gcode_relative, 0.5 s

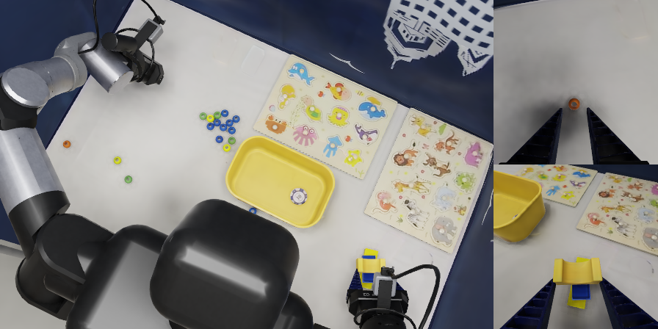R 231 -282 75, 72 30 -63, 38 -92 -1, 60. L 488 381 41, 46 -9 -88, -19 -98 0, 36. Camera 36 -67 1397, 23 10 -97, 40 -92 0

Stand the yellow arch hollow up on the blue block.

T1 G91 G1 X-0.6 Y-1.8 Z-2.2 A-0.1 B0.2 C-0.5 S49.7
T2 G91 G1 X1.9 Y3.8 Z-1.7 A0.2 B0.2 C0.9 S34.5
